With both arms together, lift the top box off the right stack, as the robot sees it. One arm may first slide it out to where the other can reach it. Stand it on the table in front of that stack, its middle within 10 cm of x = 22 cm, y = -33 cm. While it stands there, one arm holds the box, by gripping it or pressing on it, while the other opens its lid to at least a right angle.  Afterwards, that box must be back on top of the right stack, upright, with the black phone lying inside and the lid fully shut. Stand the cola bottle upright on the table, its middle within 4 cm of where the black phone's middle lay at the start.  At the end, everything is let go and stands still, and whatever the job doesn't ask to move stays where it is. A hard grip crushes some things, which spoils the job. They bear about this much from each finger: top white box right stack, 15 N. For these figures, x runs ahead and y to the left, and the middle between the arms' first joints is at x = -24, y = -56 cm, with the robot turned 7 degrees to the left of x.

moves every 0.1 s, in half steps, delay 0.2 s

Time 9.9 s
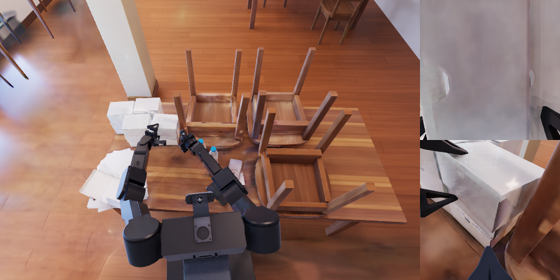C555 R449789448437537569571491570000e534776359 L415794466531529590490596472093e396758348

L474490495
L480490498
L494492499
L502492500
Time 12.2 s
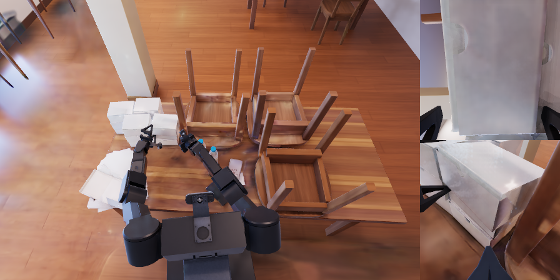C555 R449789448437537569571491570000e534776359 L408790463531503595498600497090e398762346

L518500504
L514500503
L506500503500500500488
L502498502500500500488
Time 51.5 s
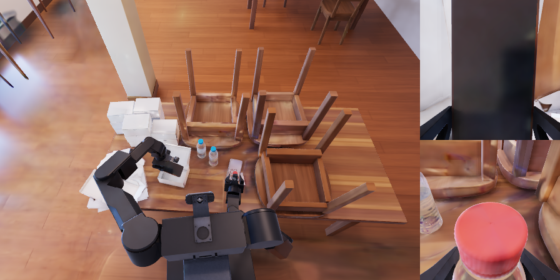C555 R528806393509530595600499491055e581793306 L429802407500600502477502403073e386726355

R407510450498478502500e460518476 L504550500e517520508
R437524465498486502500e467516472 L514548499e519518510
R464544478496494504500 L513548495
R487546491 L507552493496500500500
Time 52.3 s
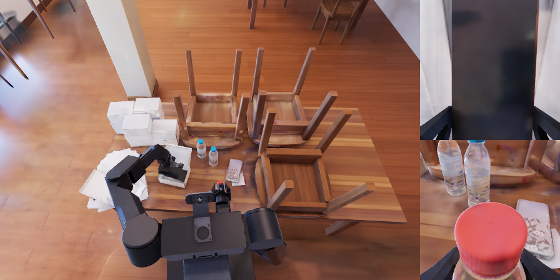C555 R509811384493529595600499508055e574796301 L433821407503600501478502403073e393736357

R491522493 L495550491
R493518493 L495534493
R493516493 L497522492
R493516491496500502540 L499510494498500500514
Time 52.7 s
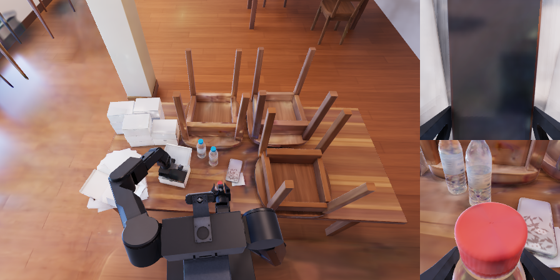C555 R509813384492528596600499508055e574796300 L433829408506600501478502402073e396739358

R493516493496500502540 L499510494498500500506
R493518491494500499532 L497510494
R493518491494500499512 L496510496
R495510493 L497508494
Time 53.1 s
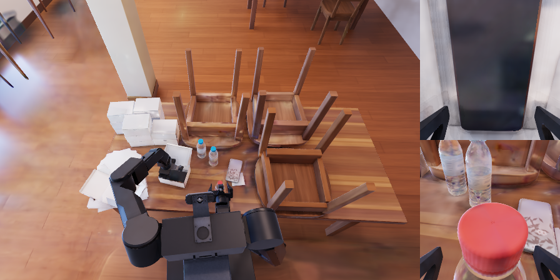C555 R508813384492528596600500508092e574796300 L433829407506600500479502402080e396739358

R496506496 L496506496
R496504498
R496502498
R501492474 L498492500
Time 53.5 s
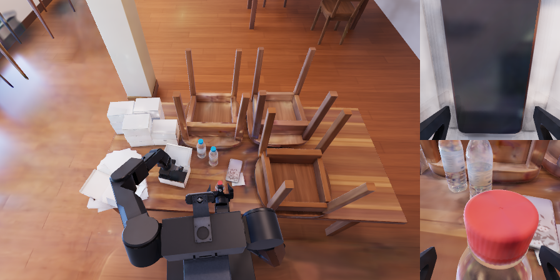C555 R508814383492529595600500508099e573797299 L433830407506600500478501402079e397740358

R503480450 L498484500
R503468430 L500464502
R500460426 L497448506
R507458434 L493432505
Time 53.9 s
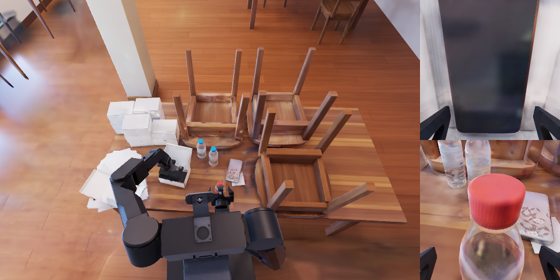C555 R508813377494531595600500507099e574797295 L433830406505600499479500402079e396739358

R506458440 L485416510
R503472468 L486396517506500499507
R501486490e503496486 L495388514504502498507
R504492502e502498496 L497384512504504498513
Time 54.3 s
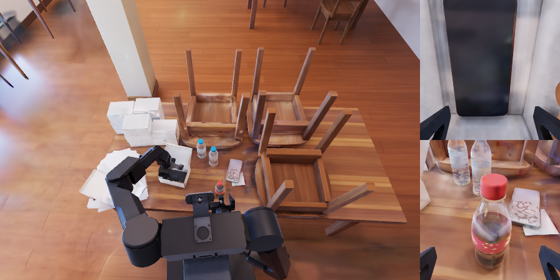C555 R509807364493531595600500507099e576796287 L434820404505600497479498402080e393736357

R504494500 L495386510506504499510
R506492503 L489404505504502500512
R506490505 L486418503504502500507
R504492504 L488452503
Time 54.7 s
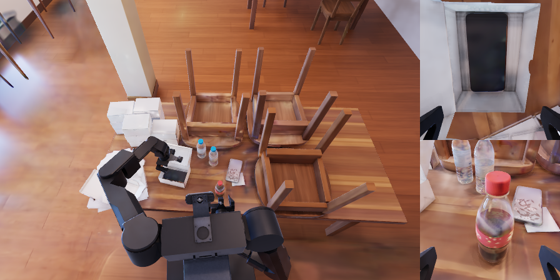C555 R508807363492532594600500509099e576795286 L436800406507600497477499403094e389725357

R504496502 L488476503
R502496502 L488490499
L488492499
L490492501
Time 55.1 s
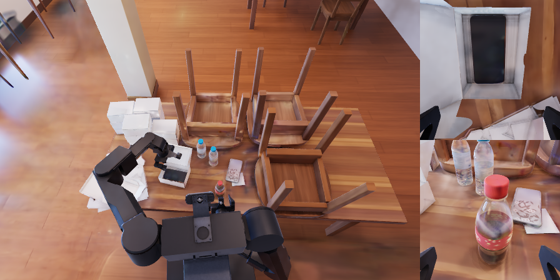C555 R508806363492531595600500508099e576795286 L436793406507600498476500403099e387720357

L494492503
L500494504
L500496502
hold
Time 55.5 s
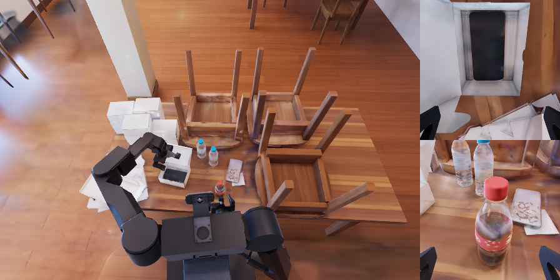C555 R508806363492530595600500508099e576795286 L434792406507600498476500403099e386719356

hold
L508486523497500490500
L515474546494502479500
L521468591497496476500
L543468609495496469500
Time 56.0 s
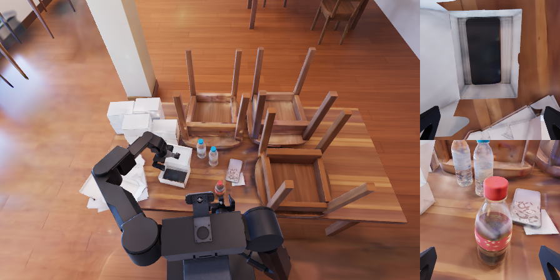C555 R508806363492531595600500508099e576795286 L434790406512599495473498404099e388719357

L555490612493492469500
L553498608493494475500
L532528580497498492500e690454568
L499564552499498512500e686516546
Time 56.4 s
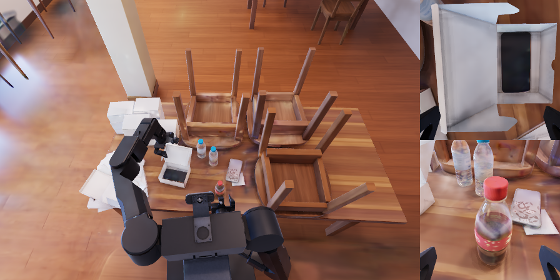C555 R508806363492531595600500508099e576795286 L440787425533594492475501403099e405718367

L475574505499494512500
L469582469497492510500
R486500501498500504487 L477542431495498493500
R472500501497500506487 L485510416497500494500
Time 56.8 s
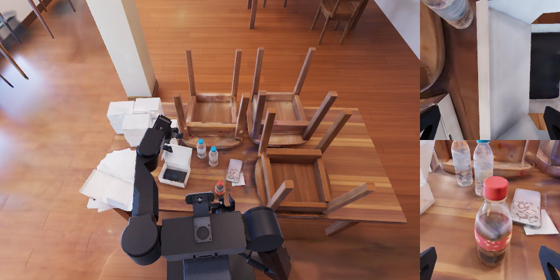C555 R508806363492531595600500508099e576795286 L442795435530595494475502403099e427714374

R454500499497500510472 L497486409499506490500
R440500500497500512480 L504488408499508492500
R435502503497500512470 L504502404499508494500
R431504503497498512481 L494508403498506496500
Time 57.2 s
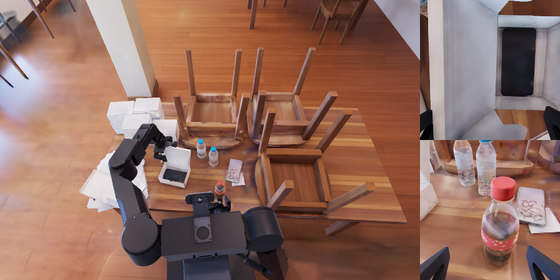C555 R505806363492532594600504507068e572797285 L436795420531595494478500402099e398720364

R421510506494500515470 L482528406e430502442
R415512509494500515481 L480542405e441500446
R396526517492498519479 L483558408496506504500
R387538524492498521489 L494564421
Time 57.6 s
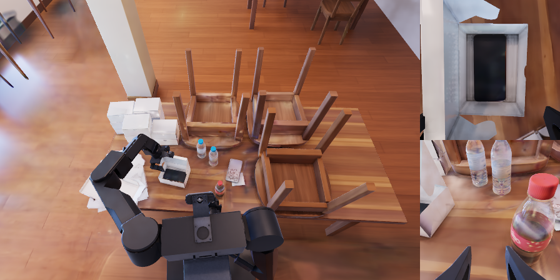C555 R493806364490533594599512506027e560800286 L433797403534594494477502403099e382725351

R386544532492498521490 L498574438
R390548535490498521500 L499572452
R419556548493502513494 L503560474
R434562555493502509500 L504552484
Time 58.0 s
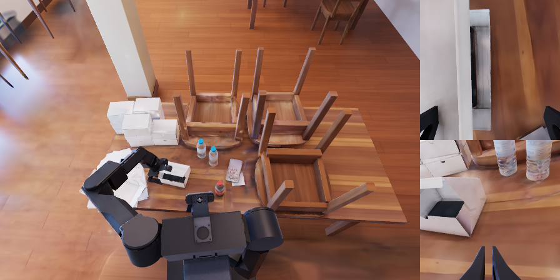C555 R472812369483535592595529507004e543802290 L430808391532594492475501403099e376729344

R460564560 L505542492
R478562560e479496566 L509534495
R490540535e495498550 L508522499
R490512515 L514514497
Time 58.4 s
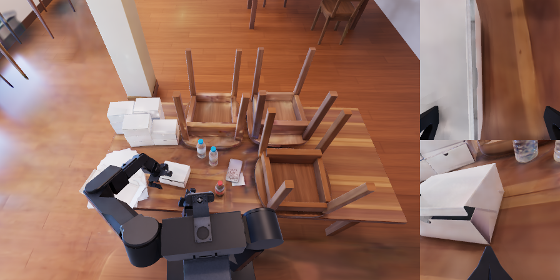C555 R461823379481536591593536505000e532802296 L429816388532594492475501403099e376733343

R492504497 L516512498
R494504495 L516512498
R494504495 L516512498
R494504495 L516512498
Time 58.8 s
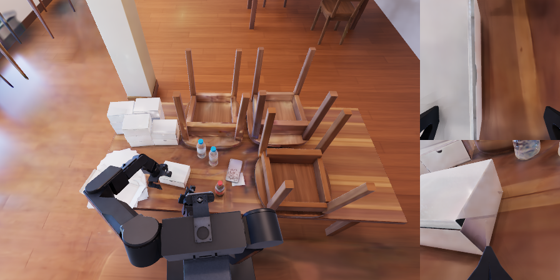C555 R461825384482537591593535504000e531801301 L429817388532594492476501403099e376734343

R494502495 L512508497
R494504495 L506506497
R494502497 L504506496
R496502498 L504506496
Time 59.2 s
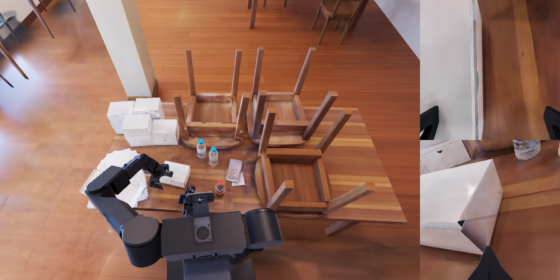C555 R461825384482536591594535504000e531801301 L430817388533594492475501403099e377734343

L504504498
L504504498
L504504498
L500488498
L498472500
L498460496505494492500
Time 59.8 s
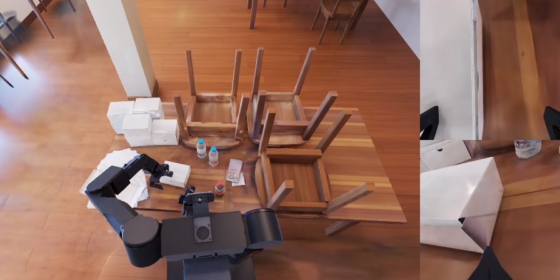C555 R460826383482537591594535505000e531801301 L430817388533594492475500403099e376734343

L491456493510486485500
L463460488510480481489
L443476486510476479489
L437494483510474479479
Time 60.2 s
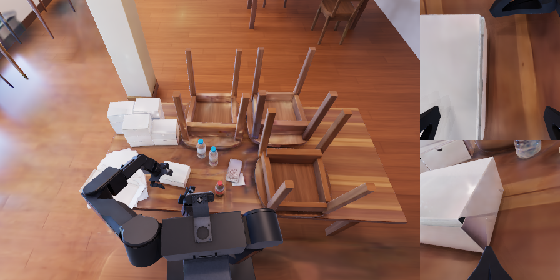C555 R460826383482537591594535505000e531801301 L432812388541591497481505402097e373733339

L435500487510476479485
L438510498514476483480
L443518504517476488488
L459530504519480490486
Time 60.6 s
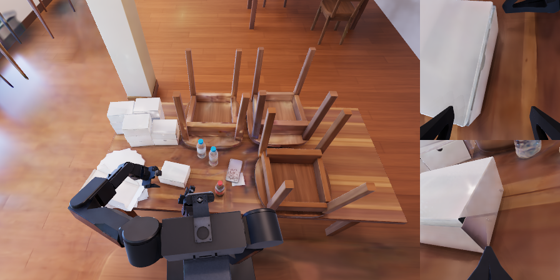C555 R460826383482537591594535505000e531801301 L423811387556582512500515401069e365734326

L465536506519480494492
L475540509521482496490
L476542514522484498494
L481542512520484500492
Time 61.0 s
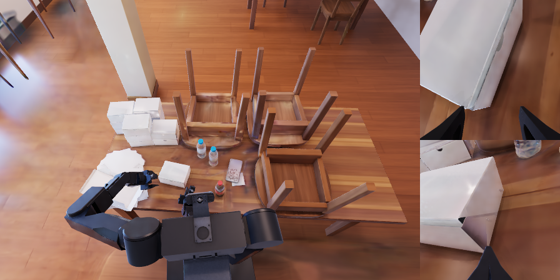C555 R460826383482537591594535505000e531801301 L419818390559574532515529406050e363738319

L483542512518484500495
L497522508508494497500
L502508502
L495492508
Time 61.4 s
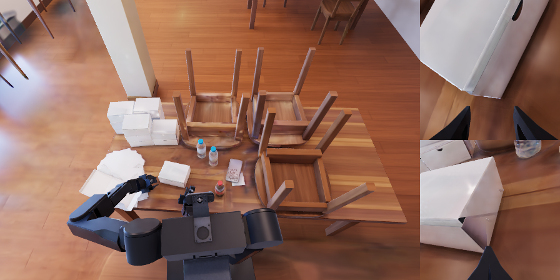C555 R460826383482537591594535505000e531801301 L416826392556567549525542413041e364743316

L493492507
L493490507
L493492505
L494496503
L496498502
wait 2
R500504516 L507502515
R499508530 L515504530
R502506542 L521500534502502500500
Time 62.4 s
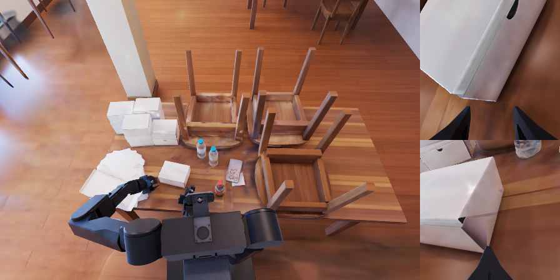C555 R460826383482537591594535505000e531801302 L416827392556567548525541413041e364745317

R503500551e503494553 L527496529
R494498542e497492552 L522498516
R484492535506498497500 L521498510
R476500518 L534498506
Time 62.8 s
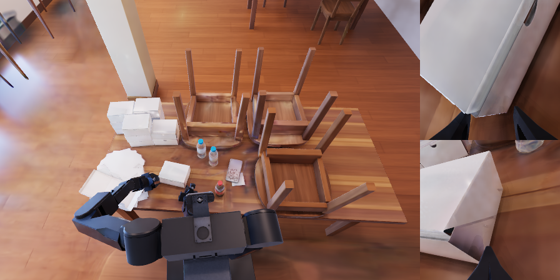C555 R460829389482538591593536504000e531801307 L418828396556567548525542413041e366746319

R473504511 L544496503
R473494507 L538496500
R483488508e492496519 L532496497501504494500
R489486509e498496518 L530494497501504494500
